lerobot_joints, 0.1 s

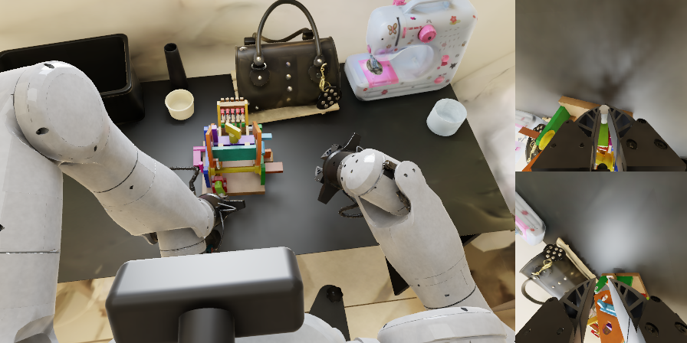R joints -92 -54 84 -126 141 -51 -65, 437 -195 144, 62 17 -76, -72 51 -47, 21. L joints -19 -93 70 -111 -6 38 -3, 413 26 28, 55 -24 -80, 2 96 -27, 13. Camera 0 -27 856, 51 -4 -86, -7 -100 0
{"right_j1.pos": -92.3, "right_j2.pos": -53.9, "right_j3.pos": 83.9, "right_j4.pos": -125.8, "right_j5.pos": 140.9, "right_j6.pos": -50.9, "right_j7.pos": -64.6, "right_grip.pos": 23, "left_j1.pos": -19.3, "left_j2.pos": -92.8, "left_j3.pos": 69.5, "left_j4.pos": -111.4, "left_j5.pos": -5.8, "left_j6.pos": 38.3, "left_j7.pos": -2.8, "left_grip.pos": 14}

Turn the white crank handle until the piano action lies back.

{"right_j1.pos": -92.3, "right_j2.pos": -53.9, "right_j3.pos": 83.9, "right_j4.pos": -125.8, "right_j5.pos": 140.9, "right_j6.pos": -50.9, "right_j7.pos": -64.6, "right_grip.pos": 23, "left_j1.pos": -19.6, "left_j2.pos": -93.1, "left_j3.pos": 70.2, "left_j4.pos": -111.6, "left_j5.pos": -6.1, "left_j6.pos": 39.1, "left_j7.pos": -2.4, "left_grip.pos": 10}
